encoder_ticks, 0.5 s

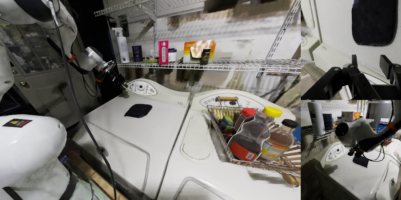R joints 35 21 1 -105 -44 102 52, 550 186 164, 15 -69 -71, 2 72 -70, 42. Camera 62 -322 441, 74 44 -51, 48 -87 -6
2442,2291,2054,854,1550,3209,2642,42

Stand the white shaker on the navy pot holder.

2325,2004,1977,664,1546,3629,2597,56
